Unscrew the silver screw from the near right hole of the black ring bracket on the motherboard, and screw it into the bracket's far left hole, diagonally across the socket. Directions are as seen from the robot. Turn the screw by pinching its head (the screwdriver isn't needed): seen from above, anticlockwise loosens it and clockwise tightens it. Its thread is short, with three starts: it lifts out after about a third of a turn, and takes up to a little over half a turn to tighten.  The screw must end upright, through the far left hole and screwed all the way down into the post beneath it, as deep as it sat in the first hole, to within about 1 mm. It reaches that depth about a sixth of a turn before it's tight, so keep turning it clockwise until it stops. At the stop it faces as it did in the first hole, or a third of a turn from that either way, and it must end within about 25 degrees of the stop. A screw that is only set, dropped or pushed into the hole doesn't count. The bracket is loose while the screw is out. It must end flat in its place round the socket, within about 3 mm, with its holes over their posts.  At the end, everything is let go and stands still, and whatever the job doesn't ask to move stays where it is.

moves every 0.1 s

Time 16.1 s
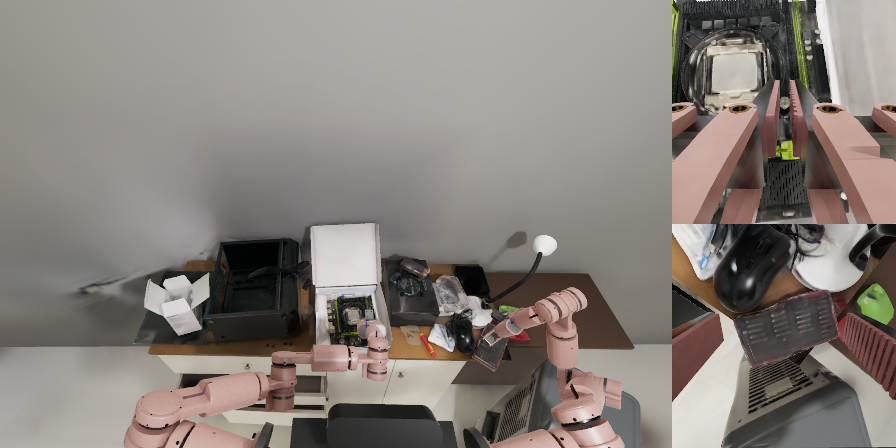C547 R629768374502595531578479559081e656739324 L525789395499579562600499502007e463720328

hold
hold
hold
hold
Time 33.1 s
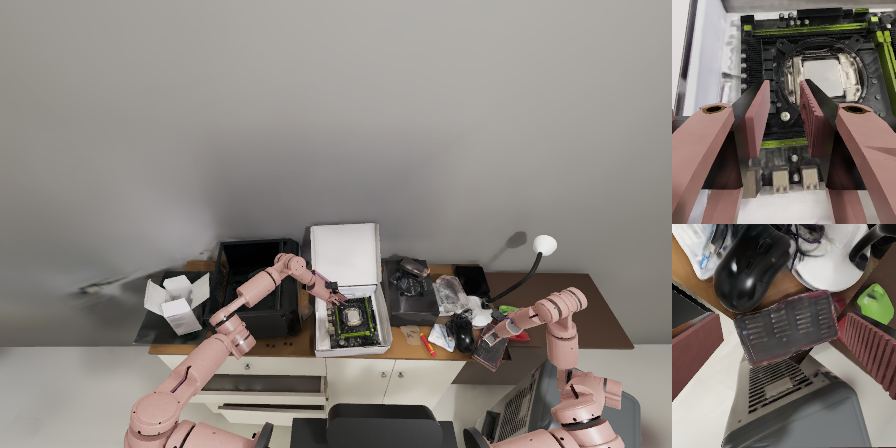C547 R629768374502595531578479559081e656739324 L505785411561579504507499400021e419713354

L511498504500484500500
L511501503501483500500
L512500503501483500500
L512501502500483500500
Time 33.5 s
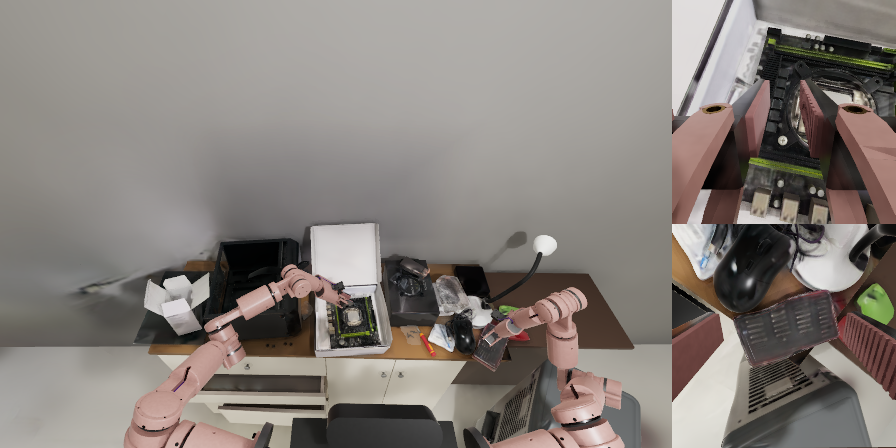C547 R629768374502595531578479559081e656739324 L510784413558579520534499406021e415721352

L512500502500484500500
L508500500501491500500
L507501500501492500500
L509502502500488500500
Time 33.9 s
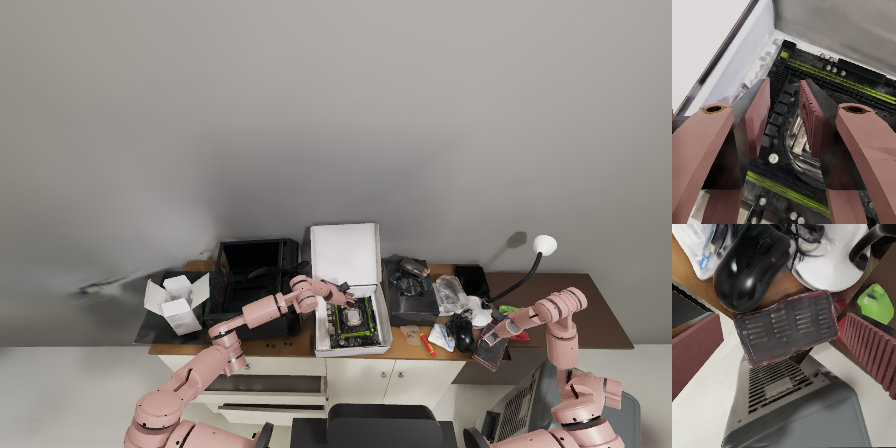C547 R629768374502595531578479559081e656739324 L514784414553578532551500414021e417725350

L509501500500490500500
L508502499500491500500
L508502500500490500500
L508502500500491500500
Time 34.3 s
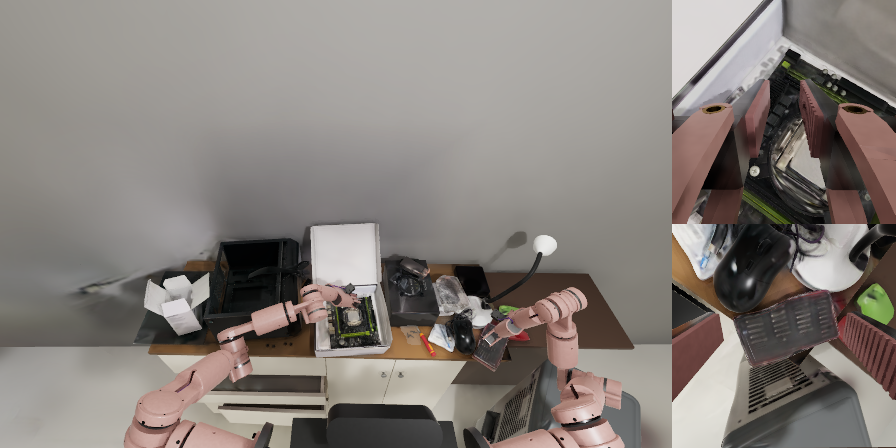C547 R629768374502595531578479559081e656739324 L518785415548578540564500423021e423727347

L507502500500493500500
L504502499500496500500
L502502499500496500500e509506494
L503503499500494500500
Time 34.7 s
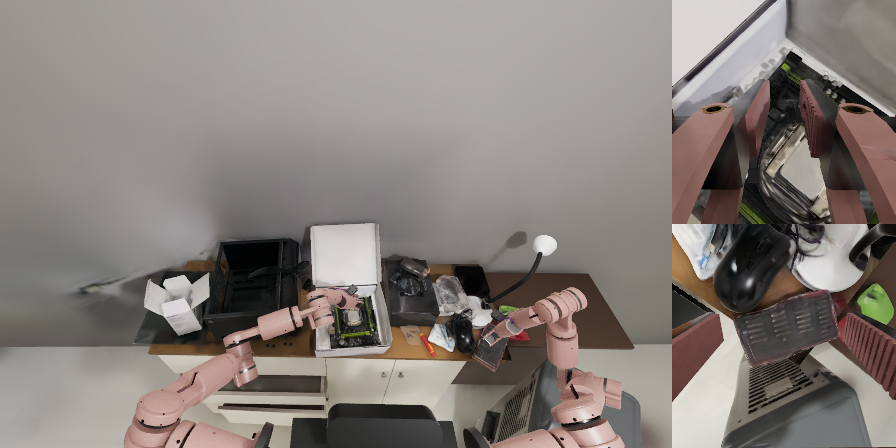C547 R629768374502595531578479559081e656739324 L519786415544578544570500429021e427729345

L505504498499494500500
L503503499500495500500
L503502499500496500500
L503503499500496500500
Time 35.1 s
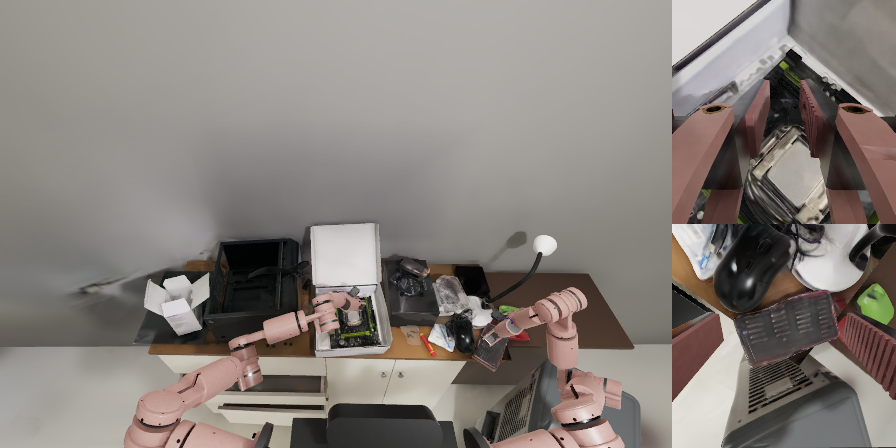C547 R629768374502595531578479559081e656739324 L520787414541579546575499434021e430730343

L502502500500496500500
L501502499
L502501499
L501501499
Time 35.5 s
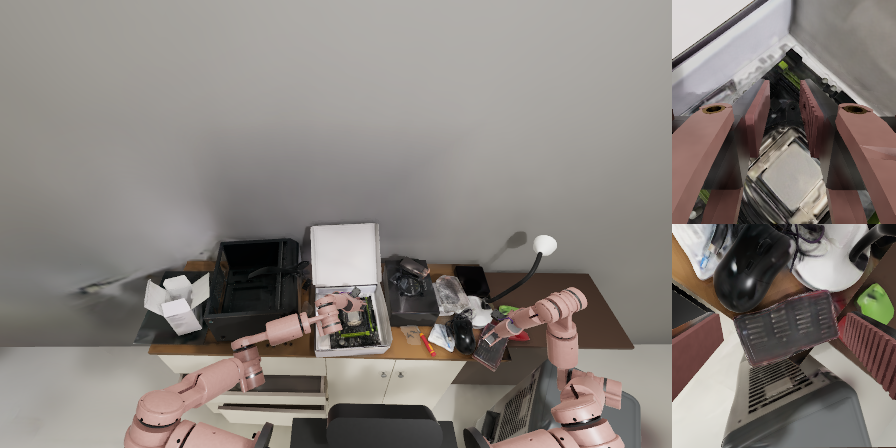C547 R629768374502595531578479559081e656739324 L521788414539579548578500437021e432731342

L501502499
L501502499
L501502499
L501502500e504504496
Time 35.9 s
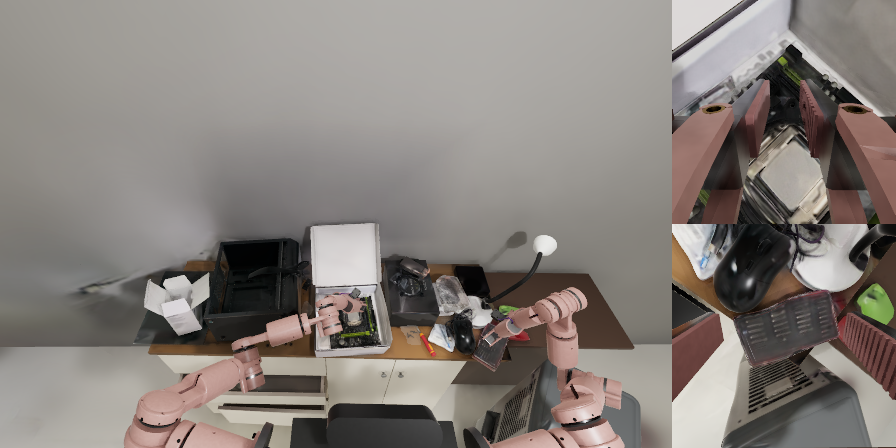C547 R629768374502595531578479559081e656739324 L521789414539579548578500437021e433731342

L501502500e504504496
L502502499
L501502499
L501502499
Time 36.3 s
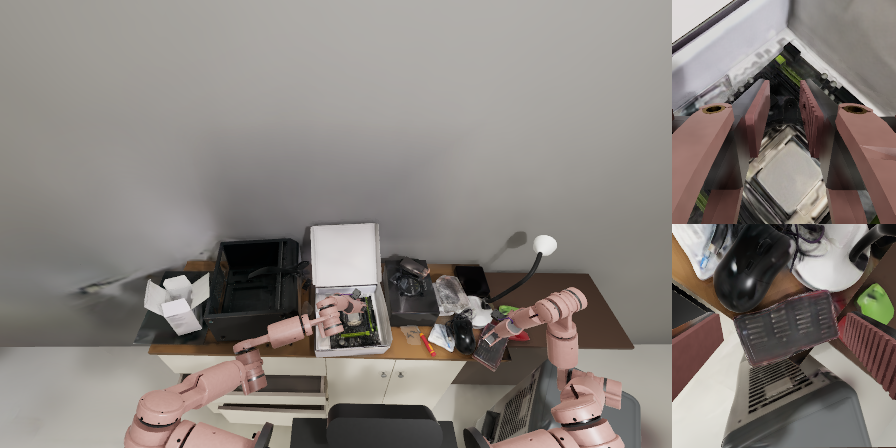C547 R629768374502595531578479559081e656739324 L521790413539579548578500437021e434732341

L501502499
hold
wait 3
L501500500
L502500501
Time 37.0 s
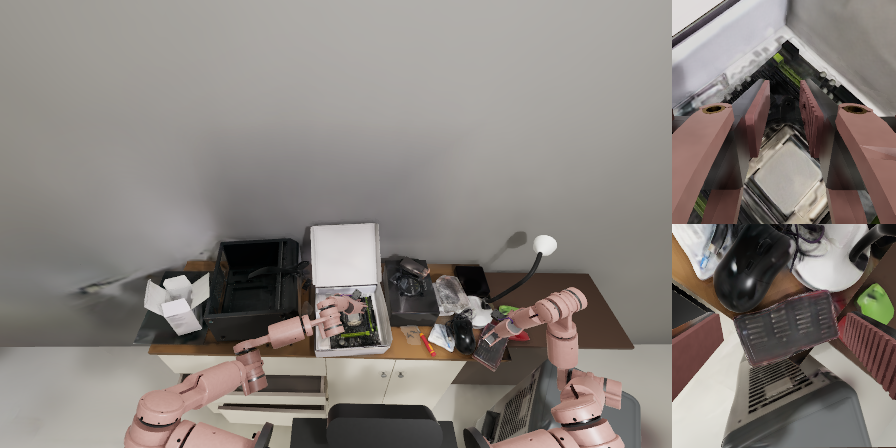C547 R629768374502595531578479559081e656739324 L522790413539579547578500437021e434732340

L502500501
L502500502
L501500501
L501501500
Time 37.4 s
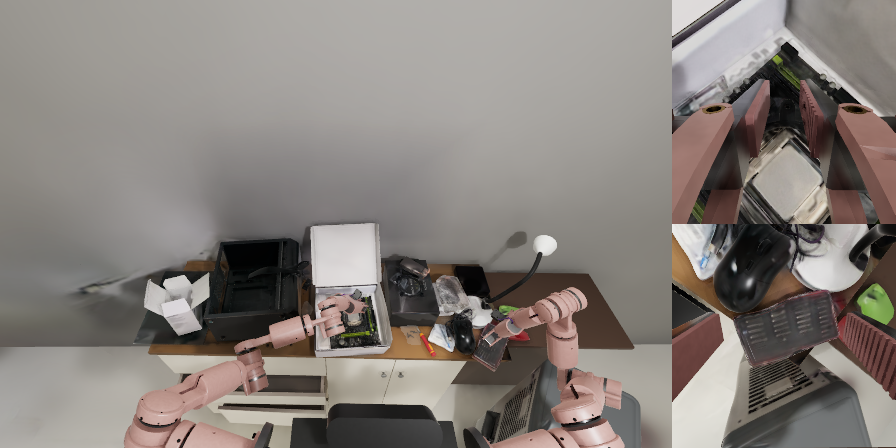C547 R629768374502595531578479559081e656739324 L522791414539579548578500437021e435732340

L501502501
L501502501
hold
L500501500
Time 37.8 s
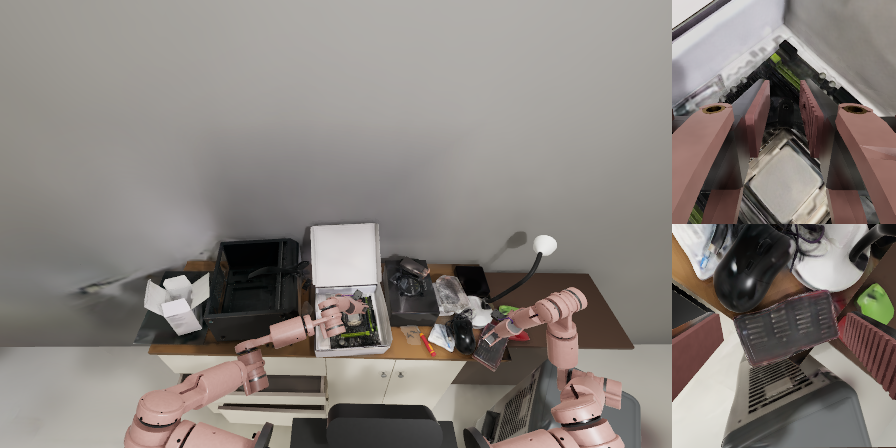C547 R629768374502595531578479559081e656739324 L523791414539579547578500437021e435732340

L500502500
L500502500
L500502499
L500502499
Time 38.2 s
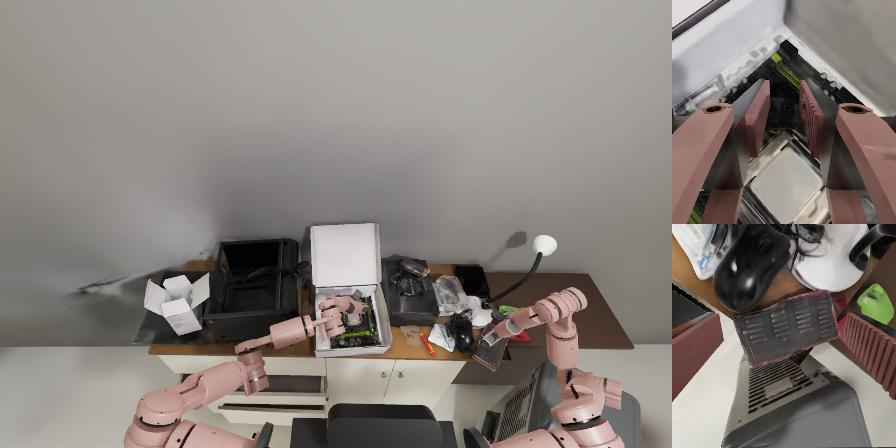C547 R629768374502595531578479559081e656739324 L522792414539579548578500437021e435732340

hold
L500501500
L501501500
hold
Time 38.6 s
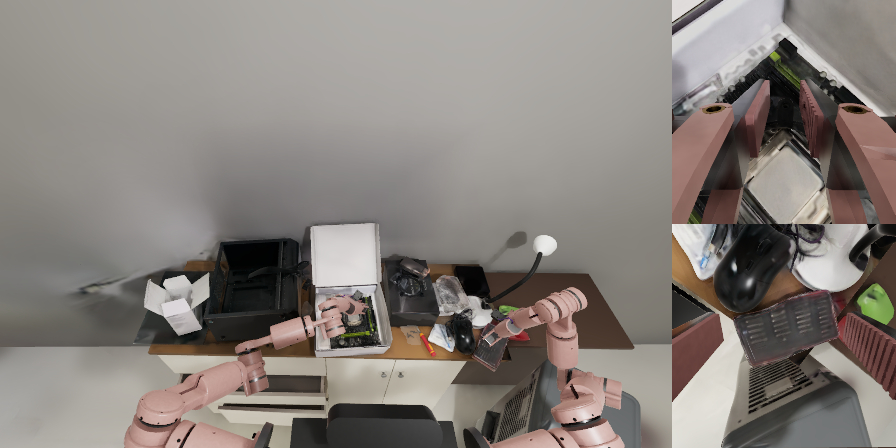C547 R629768374502595531578479559081e656739324 L523792414539579548578500437021e435732340

hold
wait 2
L500500500500500500495
L499500500500500500495
L500500500500500500493
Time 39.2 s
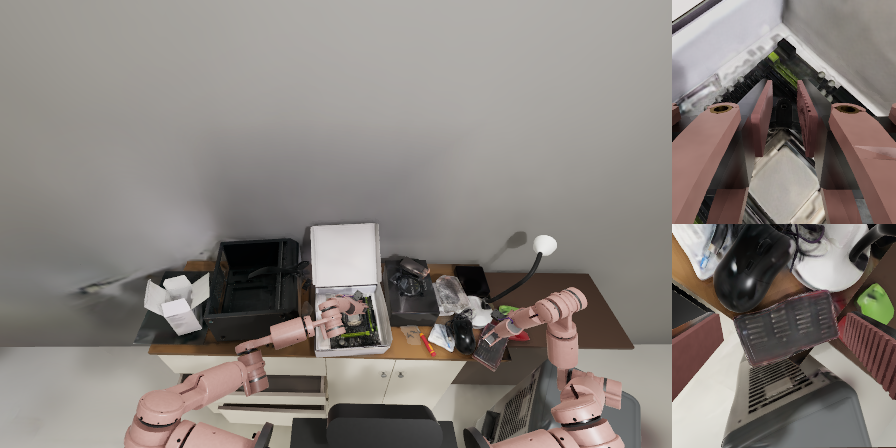C547 R629768374502595531578479559081e656739324 L523792414539579548578500437016e435732340

L500500500500500500493
L500500500500500500494
hold
hold
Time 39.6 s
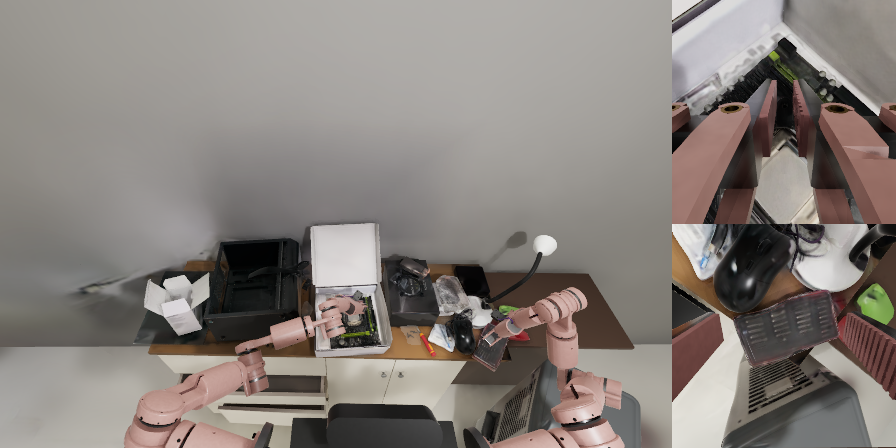C547 R629768374502595531578479559081e656739324 L523792414539579547578500437011e435732340

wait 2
L501499502
L501498503
L500498502
hold
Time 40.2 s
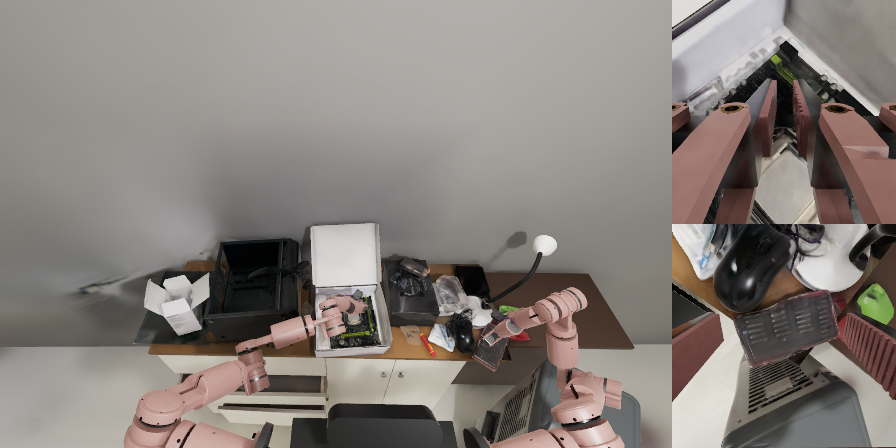C547 R629768374502595531578479559081e656739324 L523792414539579548578500437011e436731340

hold
hold
hold
L500500500500500500511
L500500500500500500511
